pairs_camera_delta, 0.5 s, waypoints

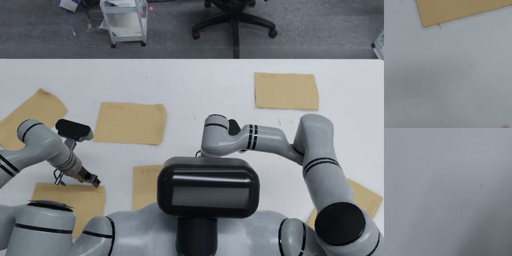R 50 144 967, -1 41 91, 45 82 -36, 47. L -322 165 921, 3 46 89, 95 26 -16, 46. Camera 944, 0 -45 -89

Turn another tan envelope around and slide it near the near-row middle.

R: position x=-2 y=-3 z=-13 rotation rx=-0.2 ry=+0.3 rz=+0.8 grip=-1 | L: position x=+0 y=+0 z=+0 rotation rx=+0.1 ry=-0.1 rz=-0.3 grip=-1
